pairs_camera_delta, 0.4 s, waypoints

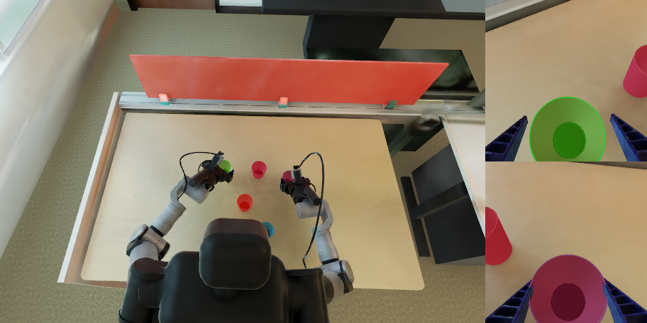R 232 77 1391, -21 -46 86, 97 -21 12, 76. L -88 20 1386, 44 -37 82, 84 50 -22, 94. Camera 1357, 1 -44 -90

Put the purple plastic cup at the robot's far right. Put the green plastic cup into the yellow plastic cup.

R: position x=+5 y=-10 z=-18 rotation rx=+0.0 ry=+0.2 rz=+0.4 grip=-6 | L: position x=-1 y=+9 z=+12 rotation rx=-0.3 ry=-0.1 rz=+0.0 grip=+1
